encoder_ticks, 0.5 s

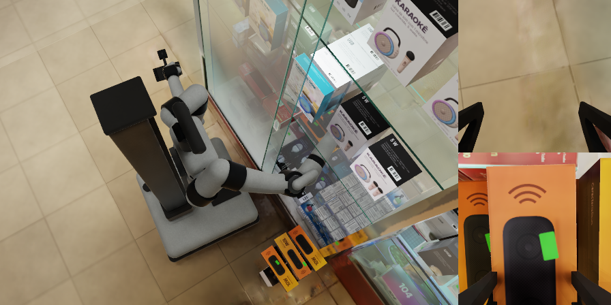R joints -58 19 -40 -69 -9 23 -84, 622 -50 70, -5 39 -92, 100 9 -1, 55. L joints 10 -1 85 -99 7 59 -2, 124 629 -199, 6 57 -82, 99 -10 0, 89. Torso joints 200. Base. Camera -46 -480 1554, 14 31 -94, 90 -43 0
1389,2267,1590,1263,1942,2313,1089,55,2163,2037,3012,923,2129,2722,2024,89,200,0,0,2048

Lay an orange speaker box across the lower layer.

1380,2267,1579,1272,1961,2307,1100,14,2163,2037,3012,923,2129,2722,2024,89,200,0,0,2048
